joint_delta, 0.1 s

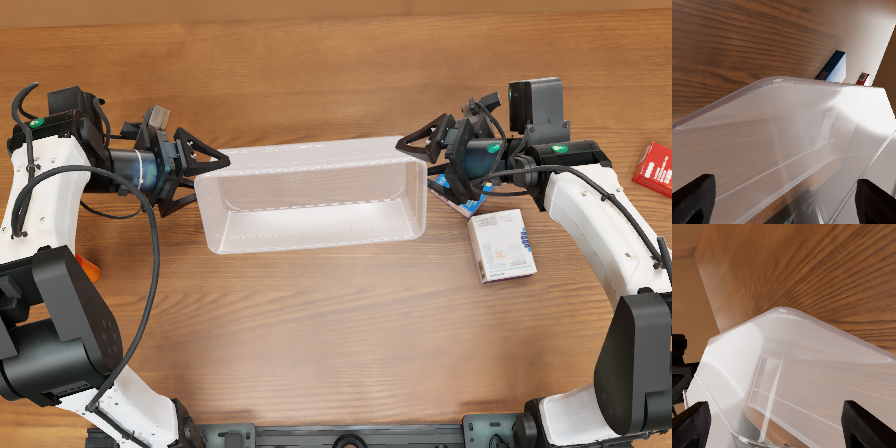R joints 5 96 65 -27 -50 47, 377 -90 172, 29 79 -54, -27 -48 -84, 69. L joints 14 108 81 -64 55 -8, 367 199 165, 18 -80 -58, 28 -52 81, 71. Camera 30 31 907, 33 -1 -94, -3 -100 0

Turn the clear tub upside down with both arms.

R500464460531405373498 L501477472482606679496
